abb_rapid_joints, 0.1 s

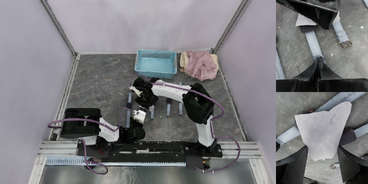R joints 51 119 87 -51 1 0, 242 -3 35, 8 10 -99, 78 -62 0, 58. L joints -83 92 17 34 -54 -35, 155 48 23, 85 -35 -39, -38 -93 0, 2. Camera -128 25 869, 50 6 -87, 6 -100 -3
T_ROB_R: MoveAbsJ [51.2,119.3,87.2,-51.1,1.3,-0.3], vmax, fine, tool0;
T_ROB_R: g_MoveTo 58.0;
T_ROB_L: MoveAbsJ [-82.7,91.9,16.8,33.8,-53.9,-34.7], vmax, fine, tool0;
T_ROB_L: g_MoveTo 2.0;

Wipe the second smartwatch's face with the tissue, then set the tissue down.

T_ROB_R: MoveAbsJ [51.2,121.0,88.5,-52.3,1.6,0.2], vmax, fine, tool0;
T_ROB_R: g_MoveTo 51.4;
T_ROB_L: MoveAbsJ [-82.7,92.3,16.6,32.9,-52.6,-34.7], vmax, fine, tool0;
T_ROB_L: g_MoveTo 1.3;
